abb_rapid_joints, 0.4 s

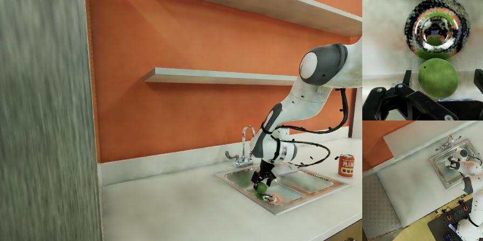R joints -25 53 4 -100 12 166 -37, 647 -250 -75, 24 1 -97, 0 100 1, 83. Camera -12 489 396, 91 -40 -12, -40 -92 -2
MoveAbsJ [-25.1,53.2,3.9,-99.9,12.5,165.9,-36.9], vmax, fine, tool0;
g_MoveTo 82.9;

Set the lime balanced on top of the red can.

MoveAbsJ [-25.0,56.5,3.9,-96.0,12.3,166.2,-36.9], vmax, fine, tool0;
g_MoveTo 83.5;
